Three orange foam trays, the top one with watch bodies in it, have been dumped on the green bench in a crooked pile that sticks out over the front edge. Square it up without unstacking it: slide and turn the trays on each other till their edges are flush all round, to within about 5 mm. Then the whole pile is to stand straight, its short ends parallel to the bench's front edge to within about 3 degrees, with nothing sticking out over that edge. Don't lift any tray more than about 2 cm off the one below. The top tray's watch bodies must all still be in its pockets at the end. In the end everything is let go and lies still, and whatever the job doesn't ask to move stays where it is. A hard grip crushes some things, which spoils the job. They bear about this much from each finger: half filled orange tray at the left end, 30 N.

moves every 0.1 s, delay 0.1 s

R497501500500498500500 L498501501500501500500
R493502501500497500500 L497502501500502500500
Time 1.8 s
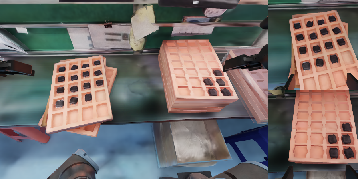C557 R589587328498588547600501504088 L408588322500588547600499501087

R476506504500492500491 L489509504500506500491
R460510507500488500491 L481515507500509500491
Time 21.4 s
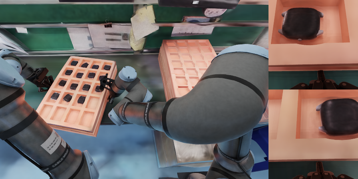C557 R462688352457590507517501598000 L373688368543590492483499401000

R497496517501496501500 L503500505500497499500
R498497521501495501500 L504500506500496499500
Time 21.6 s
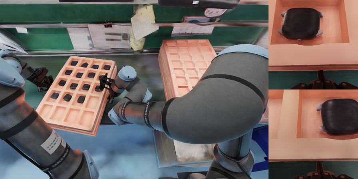C557 R461687353457590507516500599000 L373688368542590493484500401000

R498497523500495501500 L504500506500495499500
R498497525500495501500 L504501507500495499500
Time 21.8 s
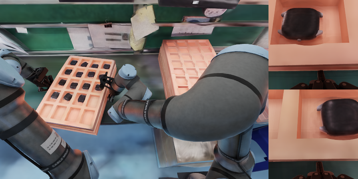C557 R462688356457590506514500599000 L373687369542590494486500401000

R498497525500495501500 L504501507500495499500
R498496526500495501500 L504502507500495499500
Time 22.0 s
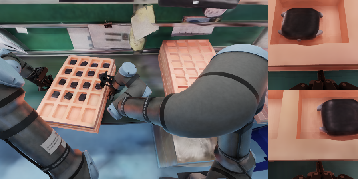C557 R462688359457590505512500599000 L373687370542590495488500401000

R498496525501494501500 L504502507500495498500
R498496525501494501500 L505502507500494498500
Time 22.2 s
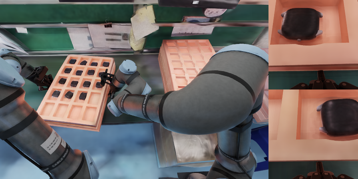C557 R462688361458590504510500599000 L372687371542590496490500401000

R498497525501494501500 L505502508500494498500
R498497525501495501500 L505502508500494499500
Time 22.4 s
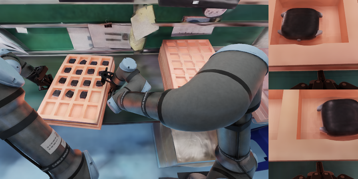C557 R462688364458590503508500600000 L372687371543590497492500400000

R497497525500495502500 L505502508499495499500
R497497525500495502500 L505502508499495499500
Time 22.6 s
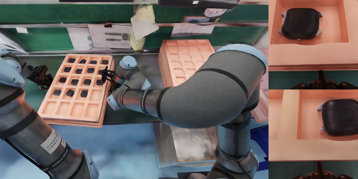C557 R462688367457590502506500600000 L372687372543590498495500400000

R497497525500495502500 L505502508499495499500
R498497526500494501500 L505502508500495499500
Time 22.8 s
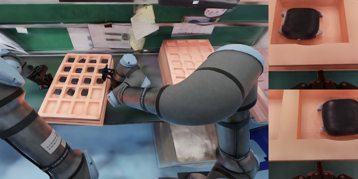C557 R462688370457590501504500600000 L372687373543590499497500400000

R498497525500494501500 L506502508500495499500
R498497525500494501500 L506502508500495498500
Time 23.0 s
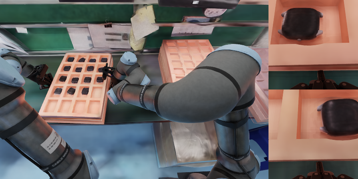C557 R462687372457590501502500600000 L372687374543590499499500400000

R497497523500495501500 L506502507500495498500
R497497521501496501500 L506502506500496498500
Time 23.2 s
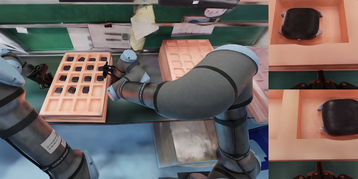C557 R462687376457590499499501600000 L372687375543590501501500400000

R497497516501497501500 L506502505500497499500
R497497512 L505502504
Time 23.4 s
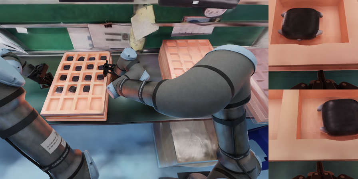C557 R462687378457590499498500600000 L372687376543590501503500400000

R497499508 L505504503
R498501505 L505506502
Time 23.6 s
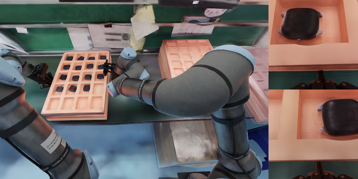C557 R462687379457590499497500600000 L372687376543590502504500400000

R498502503 L505508501
R498503502 L505509501
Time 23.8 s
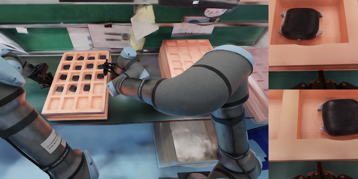C557 R462688379457590498497500600000 L372688376543590502504500400000

R498502502 L505508500
R499501502 L505506500
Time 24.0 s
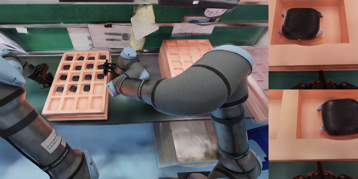C557 R462688379457590498496500600000 L372688376543590502504500400000

R499500502 L505505500
R499499502 L505504500
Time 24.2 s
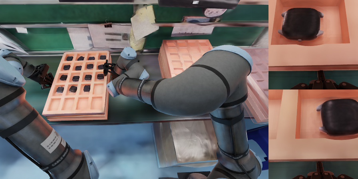C557 R462689379457590498496500600000 L372689376543590502504500400000

R498499502 L505503500
R498499501 L505503500
R498499501 L505502500
R498498502 L505502500
R501499502 L503502500
R504500502 L501501500
R506499502 L498500500
R509497501500499502500 L496498499500500498500
